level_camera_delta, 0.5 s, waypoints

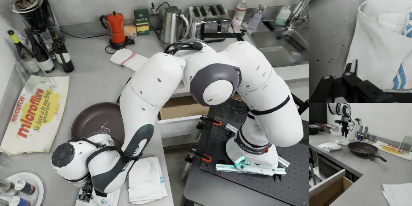R -241 886 228, 2 100 1, -18 2 -98, 80. Camera 976, 0 81 59, 100 0 0

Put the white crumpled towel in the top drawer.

R485550495499500503501
